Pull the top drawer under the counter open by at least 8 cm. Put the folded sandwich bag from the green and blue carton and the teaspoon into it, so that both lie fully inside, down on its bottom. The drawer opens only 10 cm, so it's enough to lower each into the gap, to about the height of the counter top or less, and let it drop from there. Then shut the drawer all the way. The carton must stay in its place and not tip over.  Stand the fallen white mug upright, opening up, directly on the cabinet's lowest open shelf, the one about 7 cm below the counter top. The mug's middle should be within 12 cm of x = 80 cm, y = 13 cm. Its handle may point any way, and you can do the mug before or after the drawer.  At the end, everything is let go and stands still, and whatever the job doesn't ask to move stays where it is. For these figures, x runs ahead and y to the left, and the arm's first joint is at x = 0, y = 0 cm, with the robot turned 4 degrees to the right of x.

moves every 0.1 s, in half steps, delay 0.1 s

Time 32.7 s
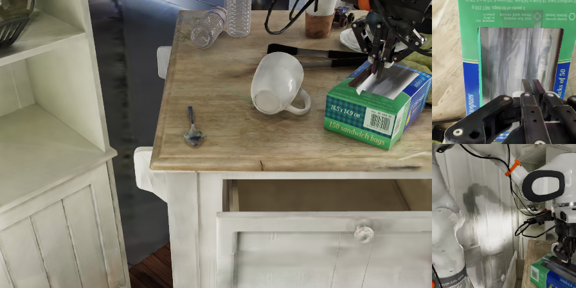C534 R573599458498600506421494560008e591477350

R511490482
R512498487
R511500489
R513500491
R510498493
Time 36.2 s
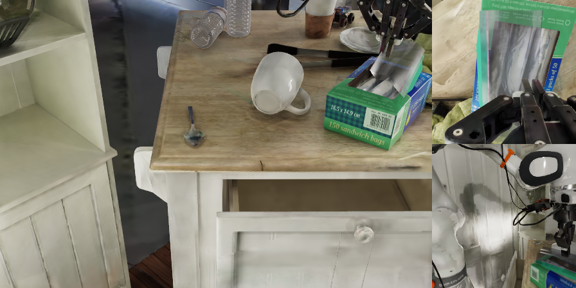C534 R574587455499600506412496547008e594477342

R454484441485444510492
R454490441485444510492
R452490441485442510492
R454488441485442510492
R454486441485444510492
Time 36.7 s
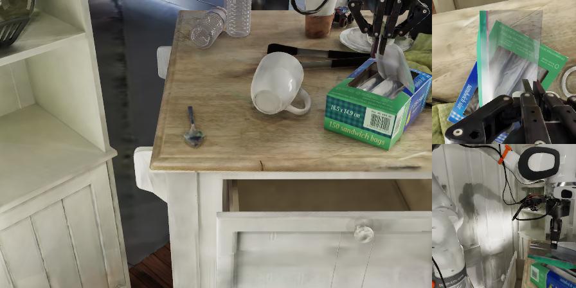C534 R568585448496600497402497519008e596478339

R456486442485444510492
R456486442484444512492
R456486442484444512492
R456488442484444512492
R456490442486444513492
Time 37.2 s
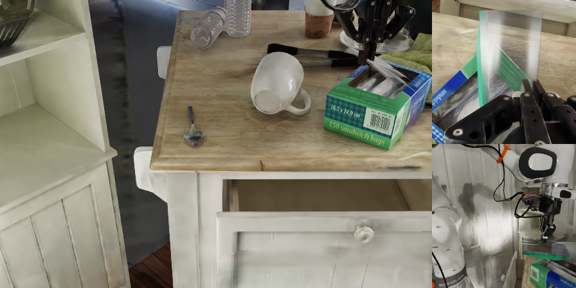C534 R560585438497599486402495482008e598478340

R456492442484444512492
R456494442484444512492
R457498444485444510492
R457502444485444510492
R457508444483444510492
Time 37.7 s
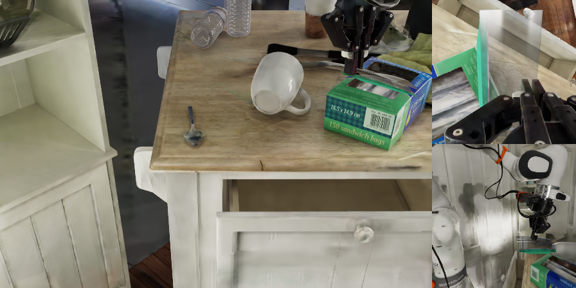C534 R553585430500598478412490453008e599478341

R457514446483444510492
R457520446483444510492
R457526446483444510492
R457530446481444509492
R459534445481444507492
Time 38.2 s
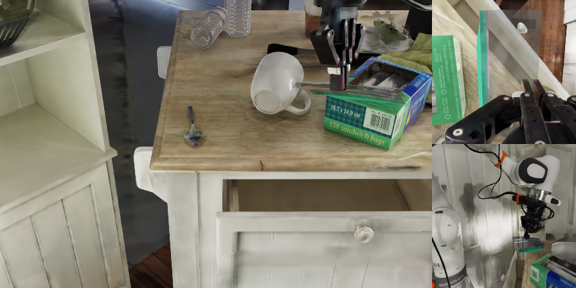C534 R546588421506596472434483427008e598477344

R459538445481444507492
R460540443481444507492
R460540443481444507492
R461544445483446508492
R463548448483446508492
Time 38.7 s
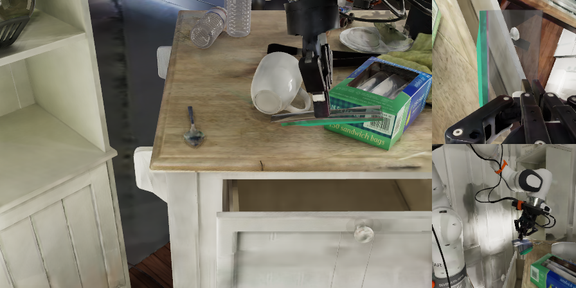C534 R538595411517593466466473410008e592477350

R468560460485456508492
R471572469489464509492
R480586482492478508492
R488588490494488507492
R493582494496494505492
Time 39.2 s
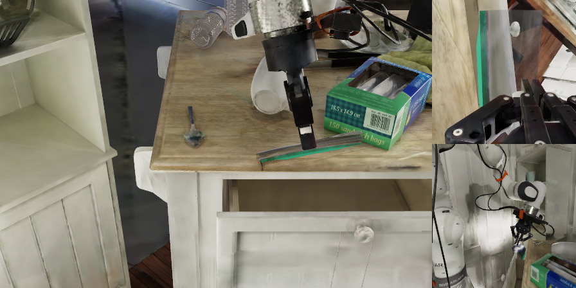C534 R534606406524591465488467406008e584477356

R493556494496496505492
R493544494498498506492
R493536494498498508492
R491534493498498508492
R493532494498498508492
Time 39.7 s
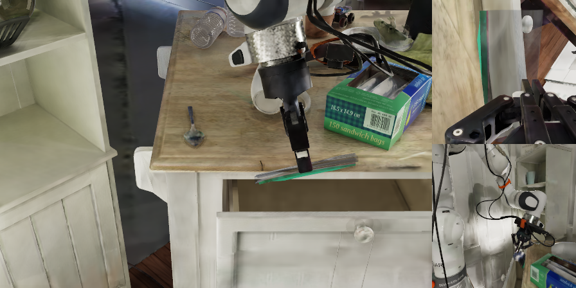C534 R534617407525590464489466407008e577479361

R496530493498498506492
R496526493498498506492
R496524493498498506492
R494524492500500508492
R494524492500500508492
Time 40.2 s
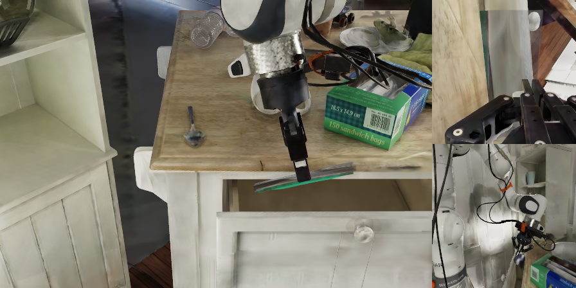C534 R534621407525590464489466407008e574480363

R496518493500498506492
R496512491498498506492
R496506491498498506526
R496504493498498506526
R494502492500498506524
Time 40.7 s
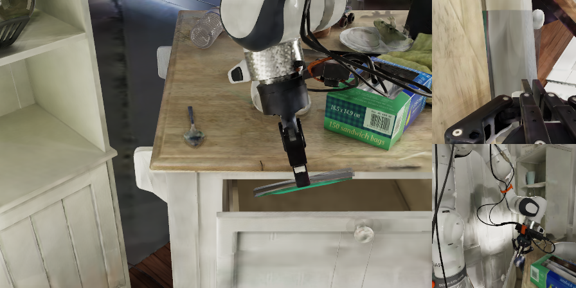C534 R534624407525590464489466407014e573480365

R494502492500500506515
R496502493500500506506
R500500494
R504498495
R503496497
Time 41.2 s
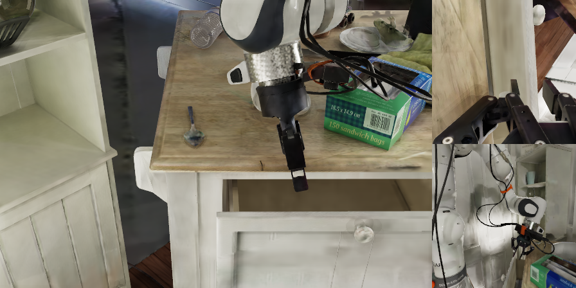C534 R533624407523590464491465407034e573480365

R502494499
R501494498
R501496498
hold
hold
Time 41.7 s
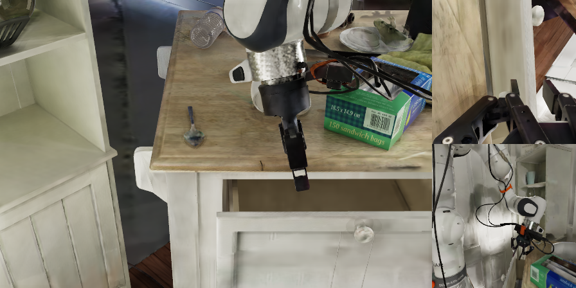C534 R533624406522591464491466407034e574480364

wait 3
R496490505502508499500
R494480507504516499500
R489460511509530498500
R484442514514542496500
R478432519516550494500
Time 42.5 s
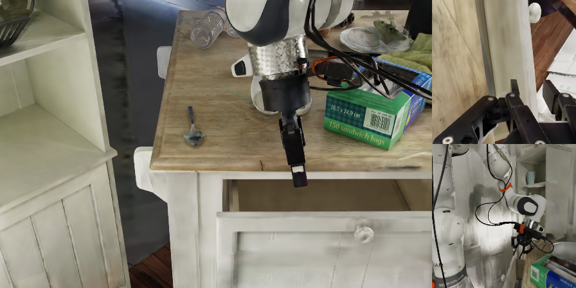C534 R532622407519592465484468407034e576479362

R478428521516554494500
R472436527514554494500
R465444536514556494500
R455456548514556494500
R446466560514556494500
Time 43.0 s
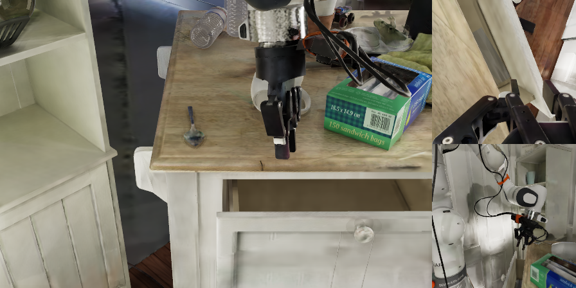C534 R525611412509595471456478413034e583478357

R439476570515556492500
R431482574515556492500
R429492576515556492500
R426498577515556492500
R426504577513556491500
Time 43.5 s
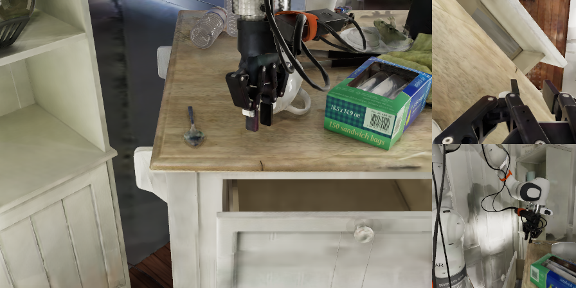C534 R516605422502598479432486429034e582478358

R427508575513556491500
R427512575513556491500
R427514573515556492500
R447516556510540493500
R452516551508536492495
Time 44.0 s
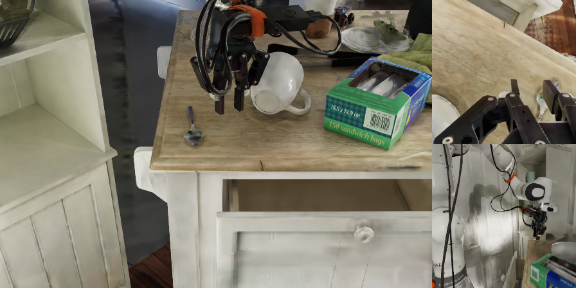C534 R503604435497599489410493457034e574480363

R457516548509534490495
R457516548509534490500
R466516538508524492500
R470516533507522491500
R475514530507520491500
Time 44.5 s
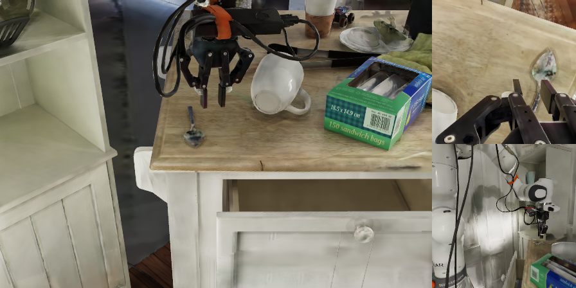C534 R496605441496600494404495474029e569482367

R475514530507520491500
R475514528507518491500
R478514527507516491500
R478514527506516493500
R480514528506514493500
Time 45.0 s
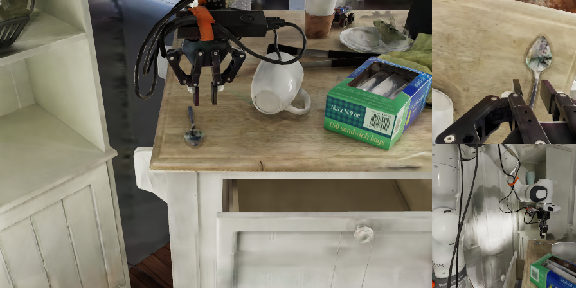C534 R493606444497600498401497484029e566483368

R483514524504512493500
R488512521502510492500
R491512518502506492500
R494512515502504492500
R496512513502504492500
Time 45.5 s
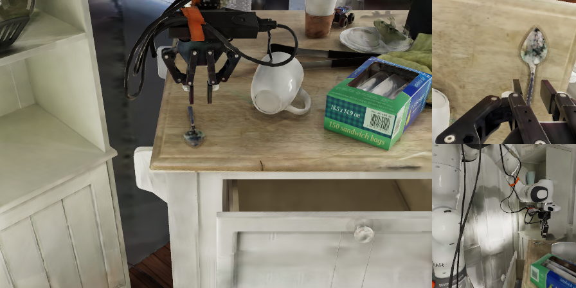C534 R491606446497600499401497488029e565483369

R497510512502504492500
R495510509500504494500
R496508505
R498504501
hold
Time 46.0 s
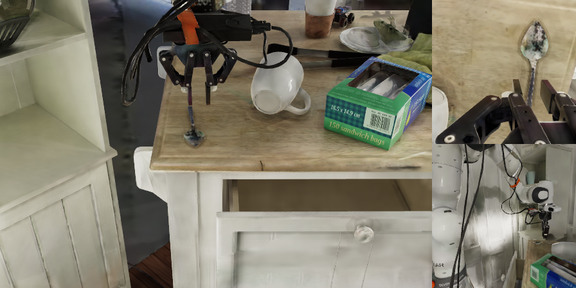C534 R490608448499600500400499490029e563484370

R503496497
R504496495
R504496495
R503496497
R503496497
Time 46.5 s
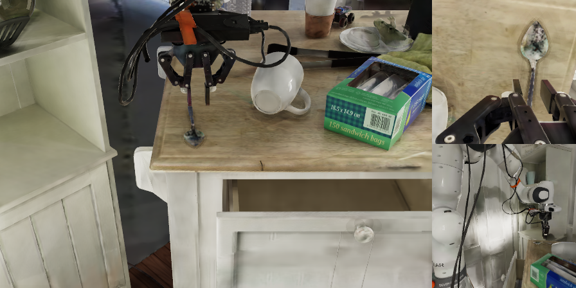C534 R490608448500600500400500490029e562485371

R503496497
R503496497
R502496499
R502496499
R504498499
R504500499
R504502499
R503502497
R503502497
R503502497
hold
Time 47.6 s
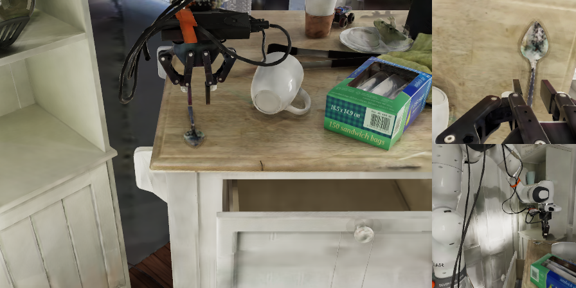C534 R490607447500600500400500490029e562485371

hold
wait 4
R493512502
R489522501
R482540503502500501495
R476558506502500501495
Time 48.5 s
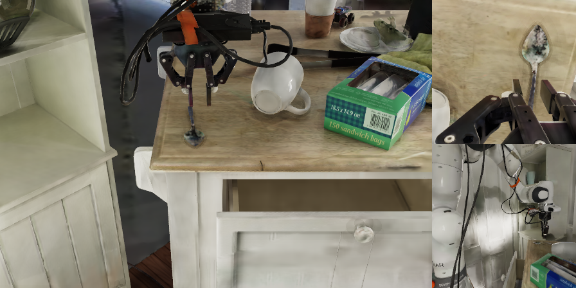C534 R491608446501600499400500490029e563485370

R475568508
R478570511
R481560509
R483550510
R485536510
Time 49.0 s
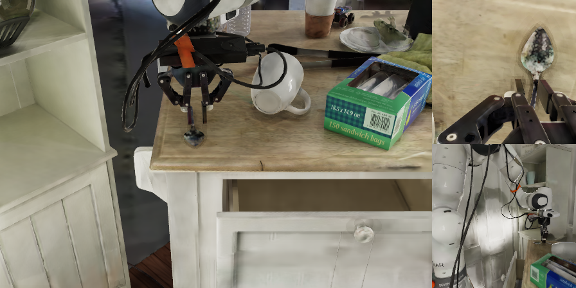C534 R489617446501600500401501489024e558487373

R485526508
R485518508
R485514508
R485512508499504504476
R485512508499504504476
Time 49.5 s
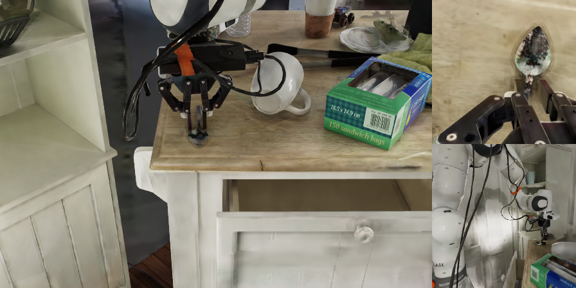C534 R489620446501600500401501489022e557488374

R488512507499502502479
R490508507500500500490
R492508506500500500491
R495508505500500500491
R498508501500500500491
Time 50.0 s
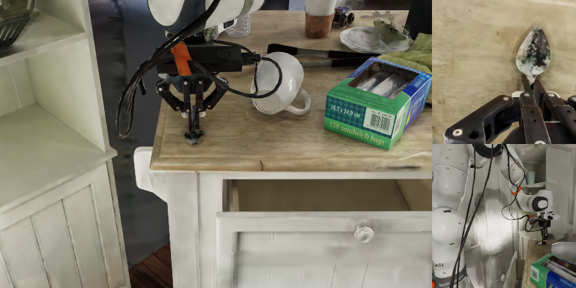C534 R488620447500600500400500491009e556489375

R500508500
R502508499
R502508499
R502508499
R502496499
R502484499
R502452499
R502420499
R505386495
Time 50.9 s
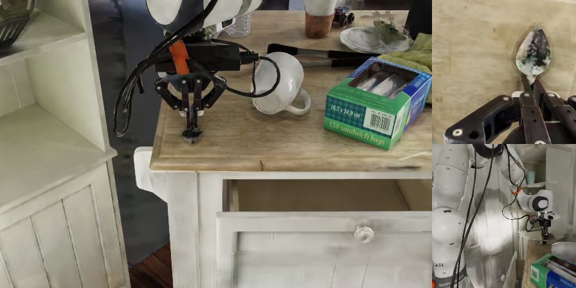C534 R487619448499600500400499491009e556489375

R510362493
R515386490
R522422489
R524458488
R524478490500500494491
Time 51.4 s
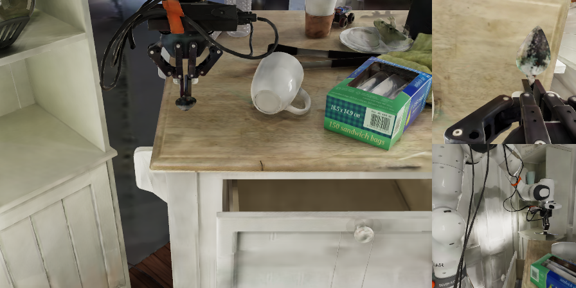C534 R485604449497600500400497491009e561485371

R524484490500500492491
R524484490502500494491
R517482492
R513482491
R509488490
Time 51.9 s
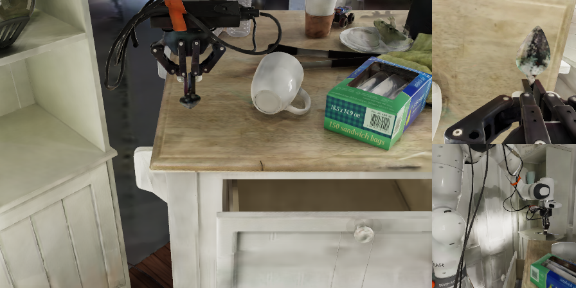C534 R487603448500600500400500491009e562485371

R507494491
R504500495
R501504498
R499504502
R497504503
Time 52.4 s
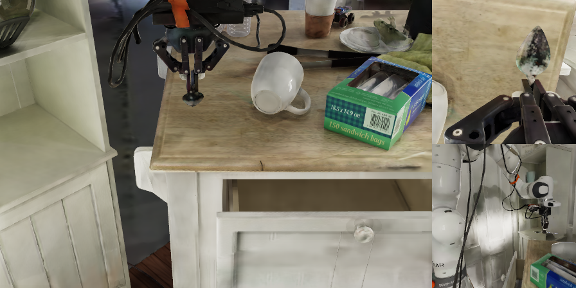C534 R488601447500600500400500491009e564484369

R497502503
R496502505
R496502505
R496502505
R497502503
R497502503
R497502503
R497502503
R497502503
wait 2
R512484495497492497491
R526464489495486495491
R553428475492472492491
R577396463489462489491
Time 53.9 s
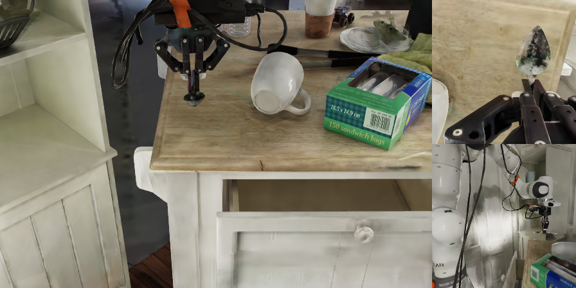C534 R489600447501600500401501488009e565483368

R589394457487458488491
R595406452485456487491
R581436456486462490491
R586466453486460490491
R591486451485458487491
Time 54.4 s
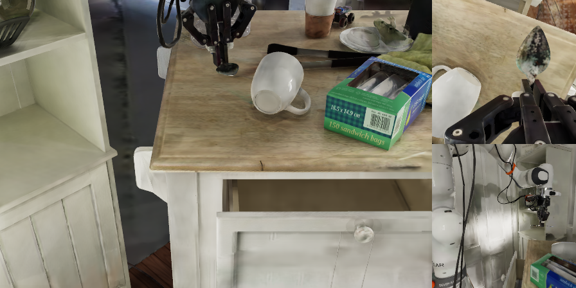C534 R500586442509600495405506468009e574480363

R581494454487462488491
R584496453486462490491
R591494449486458490491
R581492454488464490491
R586490452488462490491
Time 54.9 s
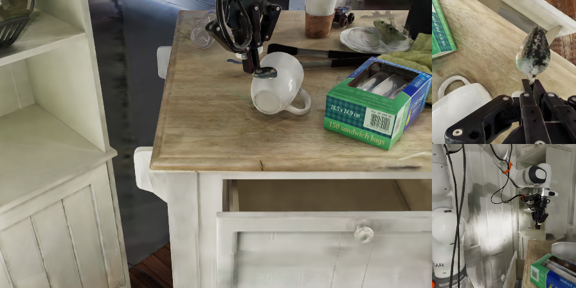C534 R513586435518598491416511447009e579478359

R591490449486458490491
R582490452486462492491
R586490452486462490491
R591490449486458490491
R581490456488464492491
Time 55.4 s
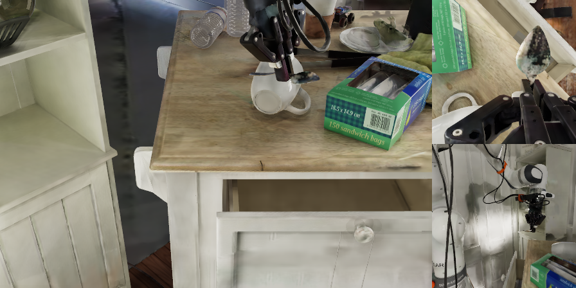C534 R528586428528595490432512428009e587477354

R586490452488462492491
R591490449486460490491
R581490454488464490491
R584492453486462490491
R589492450486458490491
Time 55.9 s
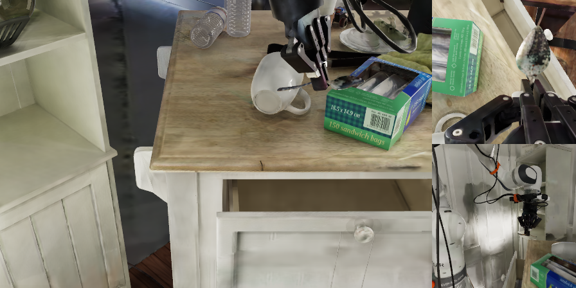C534 R540587421536593491448512415009e594477349

R579492456488464492491
R581504456488462492491
R585514457486460490491
R573516462488466492491
R569532469488468492491
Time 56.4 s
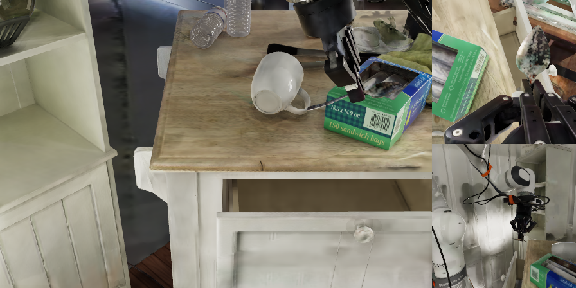C534 R553588415544589494469509405009e601478344

R567546475489470495491
R564556481489470495491
R558568485491472495491
R553576488490472497491
R552580492490472497491
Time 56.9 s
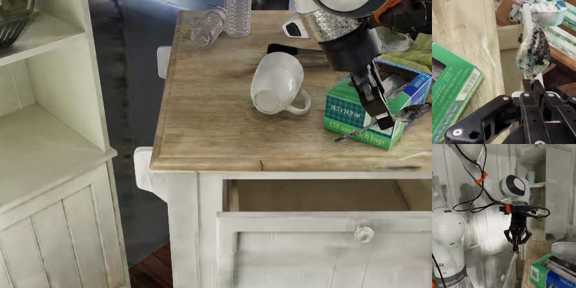C534 R565599411551586497488504401009e605479342

R541560495492480498491
R530564498492486498491
R520564502494492498491
R515566504494494498491
R515550504
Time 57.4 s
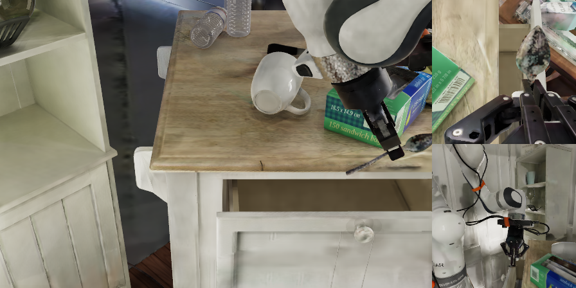C534 R570612409552585500498502400009e602478345

R513544506
R510538507
R509536507
R509532505
R509528505
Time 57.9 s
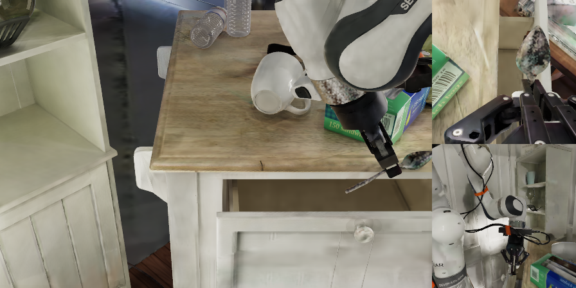C534 R570620409553585500500499400009e595477350

R509524505
R509522505
R509520505
R509520505
R509514505
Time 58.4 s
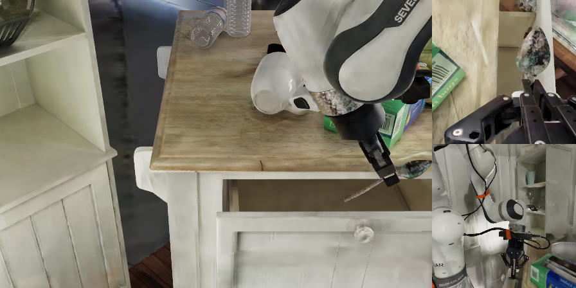C534 R570624409553585500500499400009e590477354

R509510505
R509504505502502501514
R509502507502502501513
R507500506502502501513
R507500504
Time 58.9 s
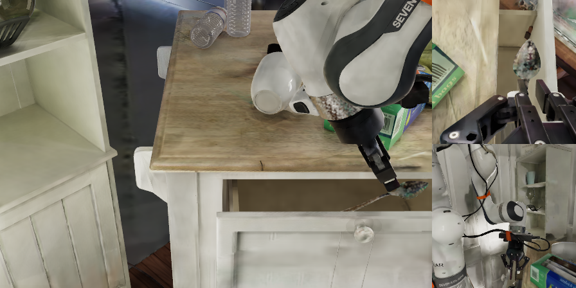C534 R571625409553585500500499400020e589477355

R507500504
R504500501
hold
hold
hold
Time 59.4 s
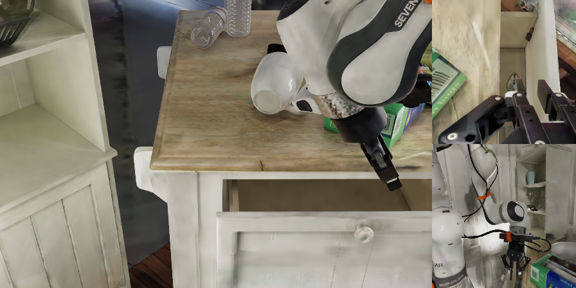C534 R572625410553585499499500400022e589477355

hold
hold
hold
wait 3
R480488497505506504500
R458476492513510506500
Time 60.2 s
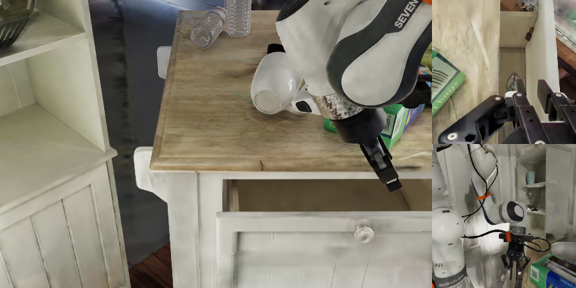C534 R571625410553585500500500400022e589477355

R435464488519516507500
R418454481523522508500
R411448477523524508500
R413452471527528508500
R414460465533532509500
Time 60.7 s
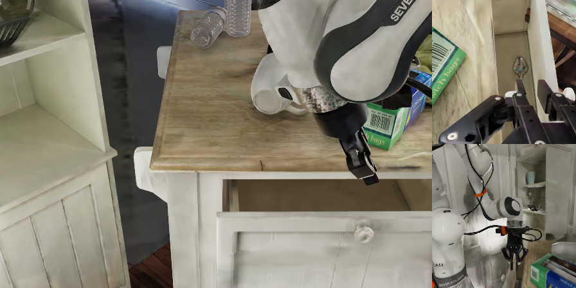C534 R560620409549587507488514402022e591477350

R426476459535534510493
R437488451535536510493
R444498449534536512491
R447506446536536512500
R447510444535536514493
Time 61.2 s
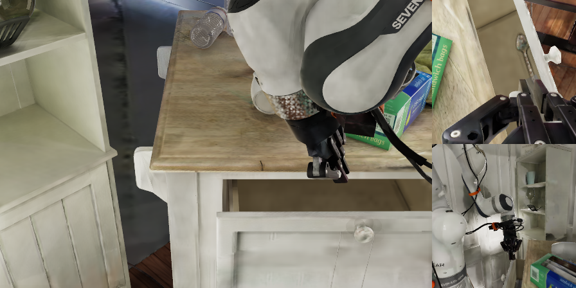C534 R548617404545587518469534411014e592477346

R447512446537536515500
R450518449537536515492
R451522451536536512500
R459530460536534512494
R462536464537534510500
